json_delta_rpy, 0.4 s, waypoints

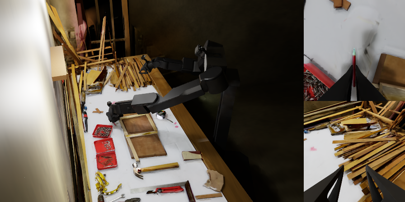R 528 -419 146, 81 -7 -58, -8 -100 0, 53. L 637 91 14, 26 -28 -92, -77 -63 -3, 7. Camera 153 1562 1228, 12 -82 -56, -99 -14 0

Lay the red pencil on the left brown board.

{"right": {"position": {"x": 0.0, "y": 0.1, "z": -0.1}, "rotation": {"roll": 0.1, "pitch": 0.0, "yaw": 0.0}}, "left": {"position": {"x": -7.7, "y": 8.6, "z": 45.9}, "rotation": {"roll": 0.5, "pitch": 0.1, "yaw": 0.3}, "grip": 0.00}}
